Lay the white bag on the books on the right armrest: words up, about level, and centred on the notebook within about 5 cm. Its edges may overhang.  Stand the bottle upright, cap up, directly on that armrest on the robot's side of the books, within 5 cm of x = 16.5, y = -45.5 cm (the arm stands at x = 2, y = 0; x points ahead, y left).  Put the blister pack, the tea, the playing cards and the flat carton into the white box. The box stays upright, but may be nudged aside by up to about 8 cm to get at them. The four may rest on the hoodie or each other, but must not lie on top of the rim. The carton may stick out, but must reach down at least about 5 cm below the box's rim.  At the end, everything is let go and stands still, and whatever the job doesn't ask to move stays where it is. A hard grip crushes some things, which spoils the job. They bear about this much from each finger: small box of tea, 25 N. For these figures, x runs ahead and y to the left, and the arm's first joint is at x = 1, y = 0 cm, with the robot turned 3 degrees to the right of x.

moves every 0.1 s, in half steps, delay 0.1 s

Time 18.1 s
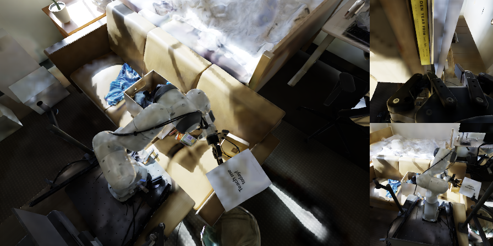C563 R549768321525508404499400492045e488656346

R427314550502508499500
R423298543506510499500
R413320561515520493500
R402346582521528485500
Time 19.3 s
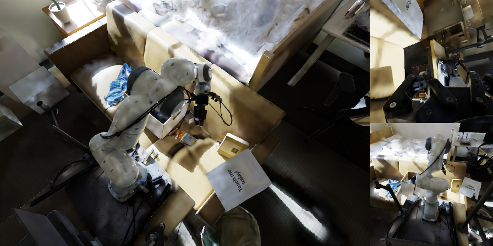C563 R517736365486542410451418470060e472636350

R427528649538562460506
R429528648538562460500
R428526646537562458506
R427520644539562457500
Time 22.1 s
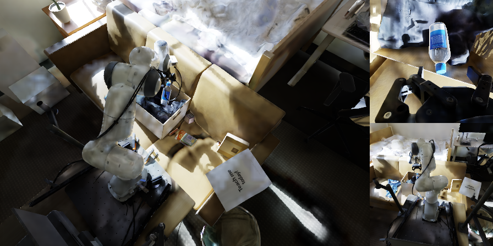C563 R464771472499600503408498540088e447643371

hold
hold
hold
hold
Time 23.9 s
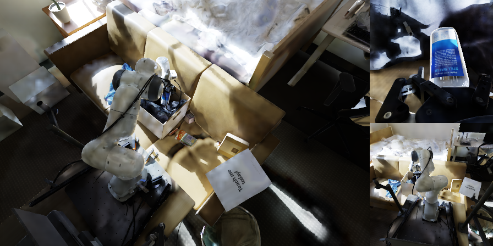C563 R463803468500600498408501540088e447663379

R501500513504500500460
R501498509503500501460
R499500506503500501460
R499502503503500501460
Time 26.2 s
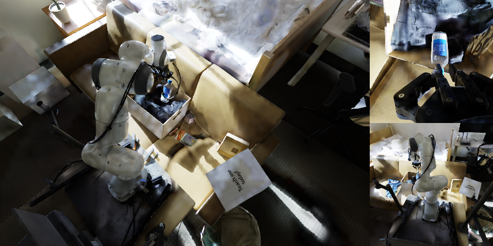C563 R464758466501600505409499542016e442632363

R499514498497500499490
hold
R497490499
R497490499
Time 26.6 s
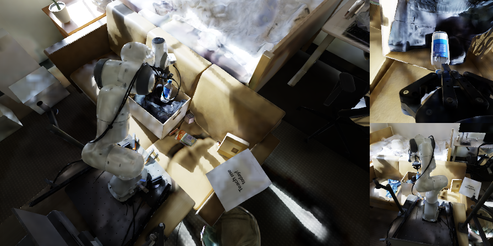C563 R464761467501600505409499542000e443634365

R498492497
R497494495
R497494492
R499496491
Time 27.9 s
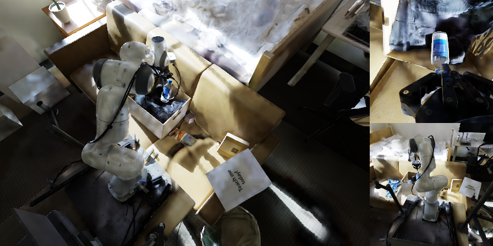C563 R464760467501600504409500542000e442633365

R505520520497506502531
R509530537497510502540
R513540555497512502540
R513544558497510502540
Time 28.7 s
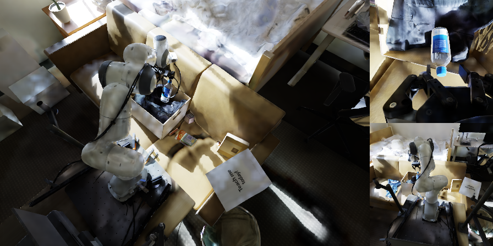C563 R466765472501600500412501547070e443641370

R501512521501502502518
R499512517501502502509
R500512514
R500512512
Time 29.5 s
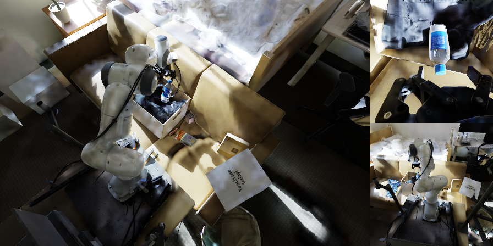C563 R466767475500600500413500549088e443644372

hold
R501496497
R500498496
R500498496
R500498496
R500498496
R500498496
R500498496
R500498496
R500498496
R500498496
R500498496
R500498496
R498498497
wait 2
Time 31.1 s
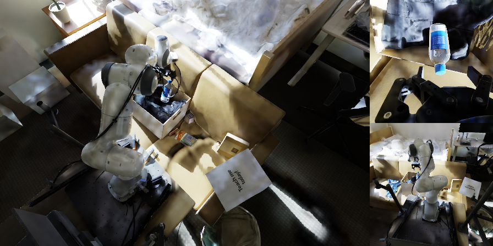C563 R466767475500600500413500549088e443645372

hold
hold
hold
hold
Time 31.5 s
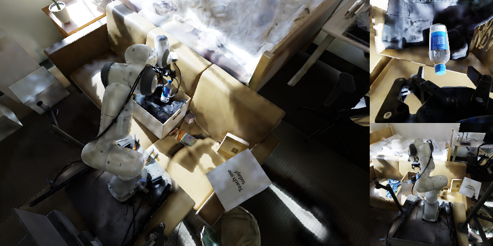C563 R466767474500600500413500548088e443644372

hold
R500526496
R497550492503502501500
R496580490
R499602494
R501612502
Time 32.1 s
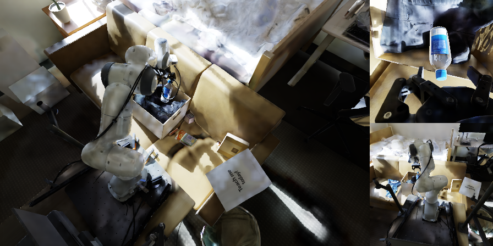C563 R465773471500600499413500549088e444646373

R502612511
R502608515
R504604521
R505588527
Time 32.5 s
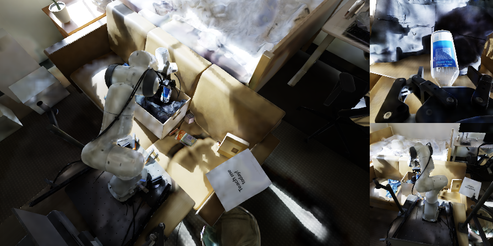C563 R464786469500600499413500549088e444652376

R506576529
R506554532
R505534530
R506520529504502500460
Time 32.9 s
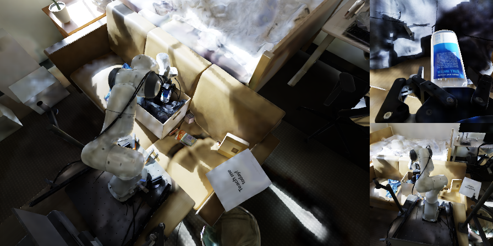C563 R464795469500600499413500549088e444658378

R505514527504502500460
R505514523504502500460
R504516521504500500460
R503516517502500499460
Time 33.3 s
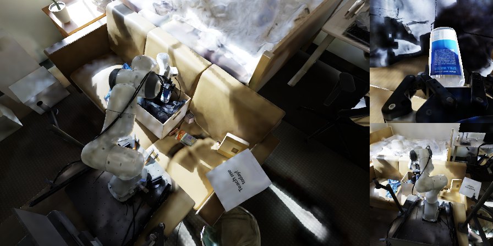C563 R465796471500600500413500550064e444659378

R502516515502500499460
R500516514502500499460
R500516514503500501460
R498516513
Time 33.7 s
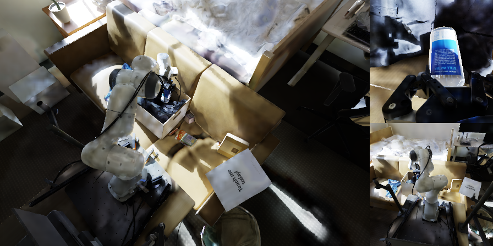C563 R465796471500600500413500550064e444658378

R498516513
R498516513
R498516513
R498516513
R498516513
R498516513
R498516513
R498516513
R498516513
R498516513
R498516513
R498492508
R497468502
R496426490
R495384480
R493346469
R490326454
R488324439
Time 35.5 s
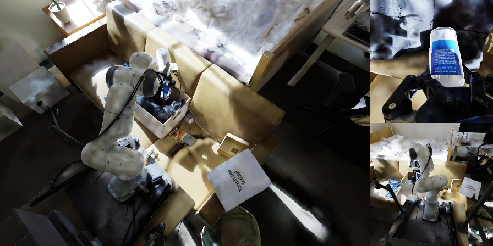C563 R465781472500600503413499550064e443649374

R486330429
R487350426
R486366429
R489398436
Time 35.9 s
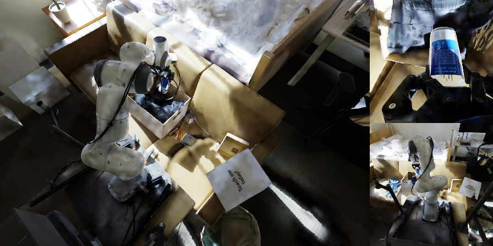C563 R465757467500600503414499550064e441634365

R490422445
R491456456
R493478466
R495492473
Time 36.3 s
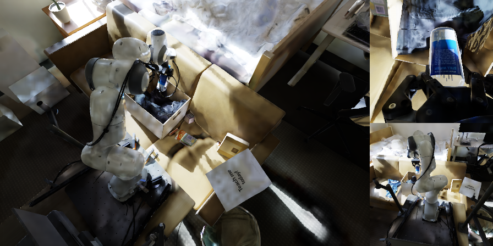C563 R464748463500600503414499550064e439627360

R495496477
R495494480
R497492483
R496490486
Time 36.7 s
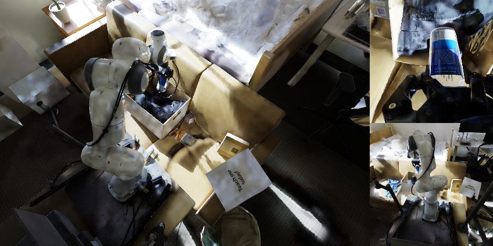C563 R464749462500600502413499550064e439626359

R497492488
R497494492
R500498496
hold
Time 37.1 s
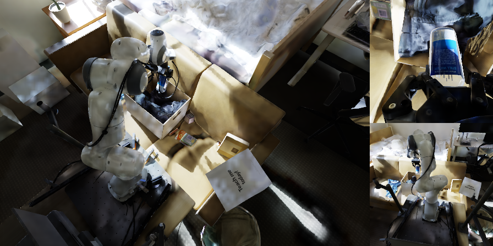C563 R463747460500600501413499550064e439625358

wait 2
R500502504
R500502504
R500502504
R500502504
R500502504
R500502504
R500502504
R500502504
R500502504
R500502504
R500502504
R502502503
R518498487
R532494468502502499490
R564488429505502497490
R589480393507502496490
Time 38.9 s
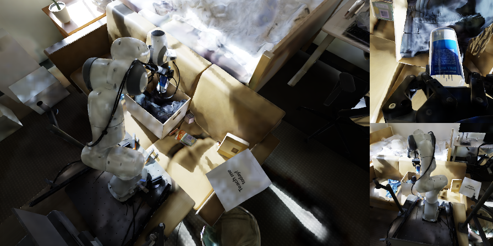C563 R467748458500600501414500550064e440623356

R610470359508502495490
R620460336510502494490
R618456326511502495490
R611456323513500494490
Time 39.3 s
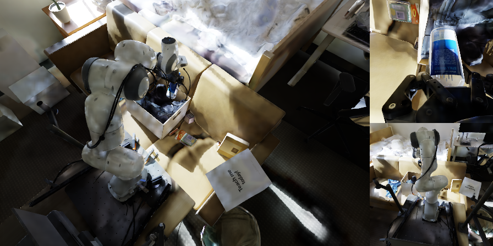C563 R484746443503600503414501551064e442618349

R605456324513500494490
R603458328512500493490
R603460332512500493490
R602462335512500493490
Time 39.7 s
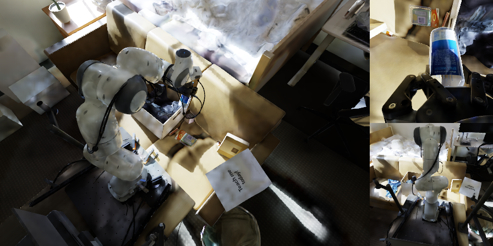C563 R507741417506600507415501553064e444611333

R605462339513500494490
R606464340512500493490
R608464344512500493490
R607464346514500492490
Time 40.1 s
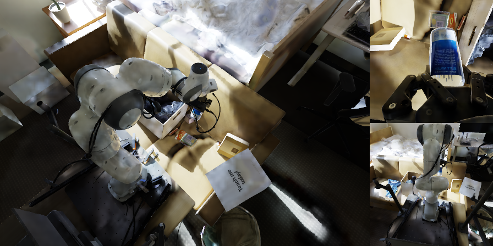C563 R526736393508599512416501554064e445607323

R602466345513500490490
R597468341513500490490
R585470334514500489490
R575472329514500489490
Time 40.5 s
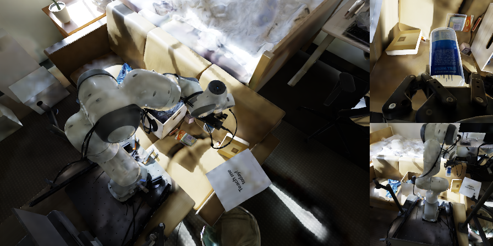C563 R544732369511598517417500555064e446606315

R556474321515500486490
R541478317514500484490
R520480313516502483490
R505484311517502482490
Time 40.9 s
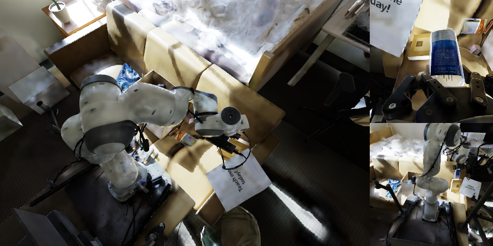C563 R554730341517596524417500556064e445605308

R484486312519502481490
R470488311519502481490
R451490314519502481490
R438492320520502483490
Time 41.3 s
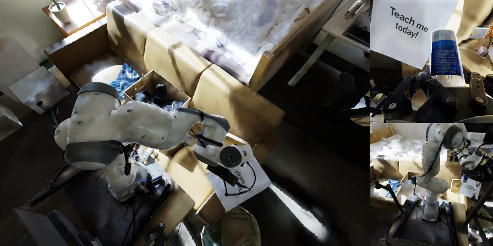C563 R554730311525592531419502559064e441604299

R427494326520502483490
R425494330520502483490
R426494332522502482490
R430496334522502482490
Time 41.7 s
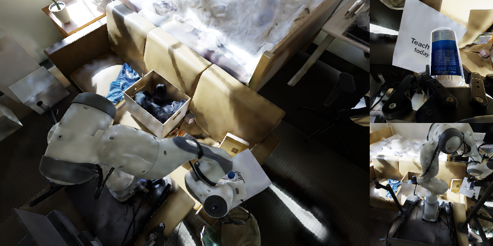C563 R545730282532587539421502561064e437604292

R440524351520502483490
R455550363517502485490
R477592406509500492490
R492630441
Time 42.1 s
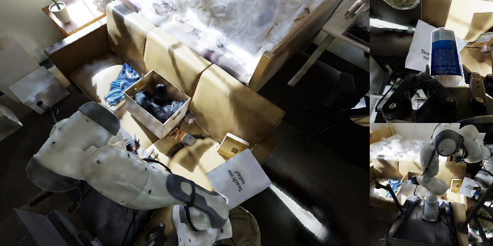C563 R537732263542578548423502564064e438605289

R503652475495496508490
R507664493493494511490
R507648500495494510490
R503624498495494508490
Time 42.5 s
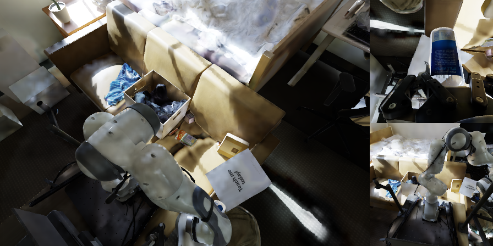C563 R537752260542577547423503563064e462612295

R501588494499496506490
R503560493
R503540493
R502530496
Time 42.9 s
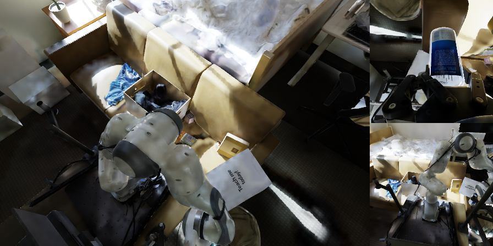C563 R538763260539579547421502562064e475619297

R499520498
R497514499
R496508500
R496504500
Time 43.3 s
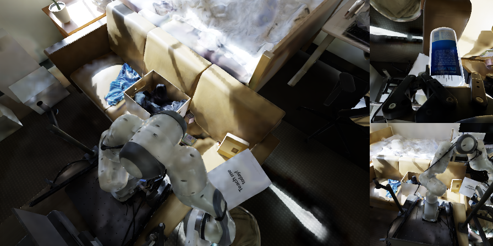C563 R538766259539579547421502562064e478621297

R496504500
R496504500
R496502500
hold
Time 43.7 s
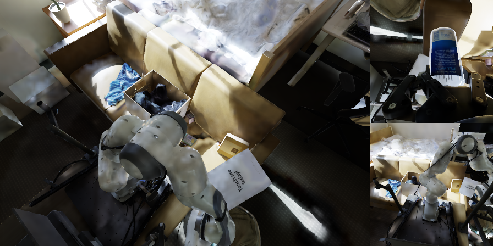C563 R538766259539579547422502562064e478621296

hold
hold
hold
hold
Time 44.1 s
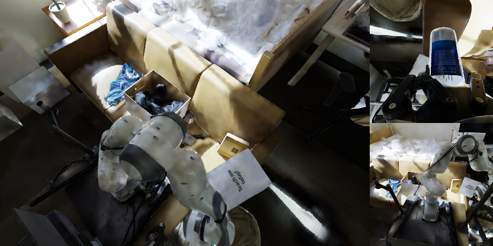C563 R538766259540578548422502562064e478621295

hold
hold
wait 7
R497500499498500501525
R497500499498500501525
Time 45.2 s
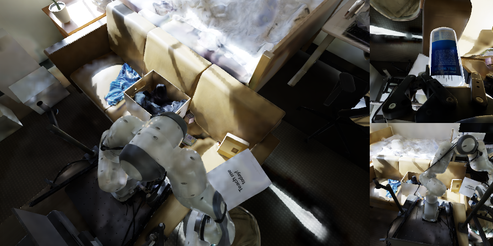C563 R538766259539578548421502562064e478621295

R497500499498502501525
R497500502500502500517
R497498502500502500508
hold
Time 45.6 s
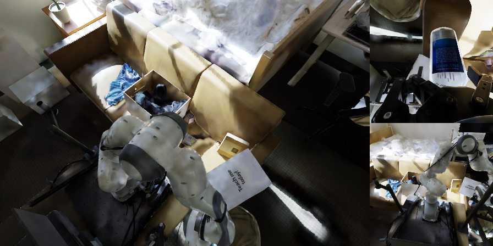C563 R538767259539579547422502562088e478621295

hold
hold
hold
hold
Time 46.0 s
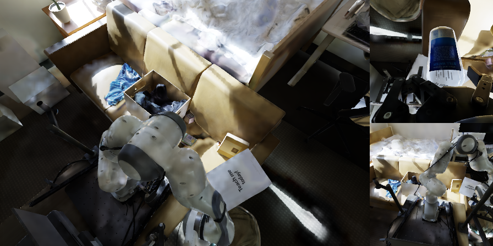C563 R538766260539579547422502562088e477621295

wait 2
R499480494495500503500
R496458490491500508500
R492428491485500514500
R491404494480502517500
